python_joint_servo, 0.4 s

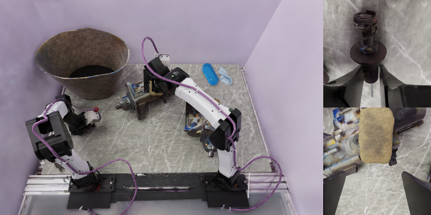R joints 45 115 119 -57 23 34, 381 7 233, 67 11 -73, 8 -99 -8, 88. L joints 23 98 56 -49 14 90, 258 403 20, 9 -24 -97, -92 -39 1, 23. Camera -165 20 960, 52 -3 -86, -1 -100 3
right.servo_j([0.782, 2.000, 2.072, -0.998, 0.401, 0.600])
right.gripper.move(0.088)
left.servo_j([0.397, 1.703, 0.974, -0.859, 0.251, 1.569])
left.gripper.move(0.023)

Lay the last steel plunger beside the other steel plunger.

right.servo_j([0.782, 2.054, 2.088, -0.948, 0.448, 0.620])
left.servo_j([0.397, 1.706, 0.977, -0.856, 0.248, 1.550])
left.gripper.move(0.047)
